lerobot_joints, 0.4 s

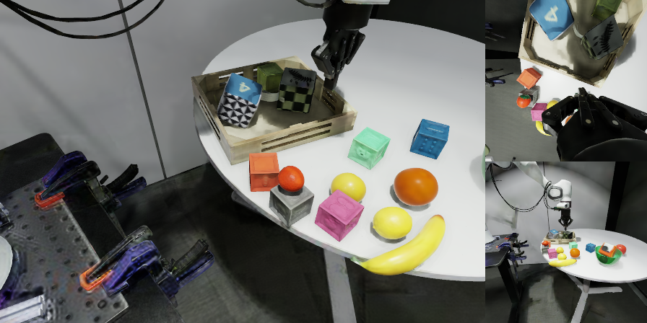R joints 7 34 -17 -103 14 134 73, 645 -87 151, -2 1 -100, 100 2 -2, 3. Camera 155 -388 490, 47 53 -71, 75 -66 0
{"j1.pos": 7.3, "j2.pos": 33.9, "j3.pos": -16.6, "j4.pos": -102.8, "j5.pos": 13.6, "j6.pos": 134.2, "j7.pos": 73.3, "grip.pos": 3}

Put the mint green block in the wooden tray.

{"j1.pos": 2.7, "j2.pos": 38.8, "j3.pos": -16.4, "j4.pos": -96.5, "j5.pos": 14.7, "j6.pos": 133.3, "j7.pos": 68.1, "grip.pos": 70}
